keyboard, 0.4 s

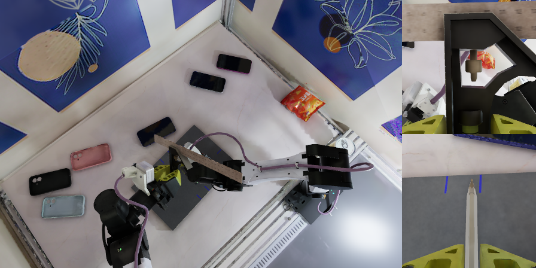R -53 916 172, -62 69 36, 63 18 75, 7. L -75 701 111, 64 22 73, 71 -53 -46, 28. Camera 999, 0 96 29, 100 0 0

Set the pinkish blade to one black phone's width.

R> a40 f8 s20 i6 q3 j1 x7 L> a8 r11 w6 i4 q4 l11 x28
